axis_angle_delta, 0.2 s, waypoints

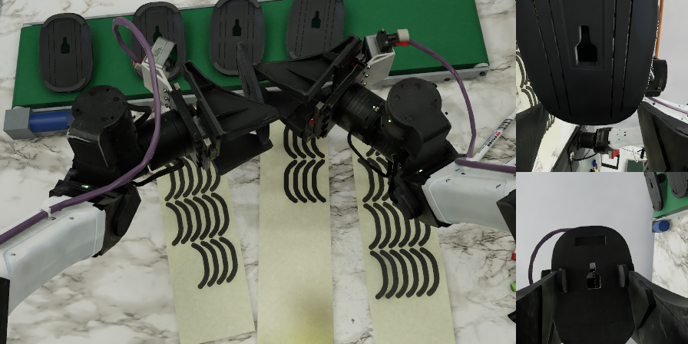R 401 62 179, 60 80 6, -1 8 -100, 66. L 340 72 180, 51 -85 -15, -4 -19 98, 86. Camera 4 0 852, 38 10 -92, 4 -99 -9

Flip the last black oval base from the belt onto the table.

right rotation: -0.60 -0.47 0.65 0.9; gripper: 5.1
left position: 0.2 0.4 0.0; rotation: -0.11 0.99 0.11 1.0; gripper: 8.7
